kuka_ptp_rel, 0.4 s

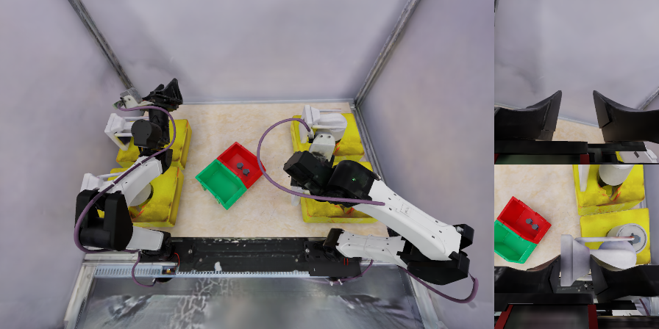R joints 57 61 74 -75 42 53, 190 -188 256, 74 -7 -67, -11 -99 -2, 55. L joints -8 83 51 61 -10 -28, 457 253 389, 88 5 47, -20 -85 49, 63. Camera -111 -23 857, 49 3 -87, 0 -100 -3

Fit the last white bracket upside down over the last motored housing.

R: PTP_REL {A1 0.11, A2 0.35, A3 0.36, A4 -0.23, A5 0.23, A6 0.09}
R: GRIP(15.2)
L: GRIP(63.4)
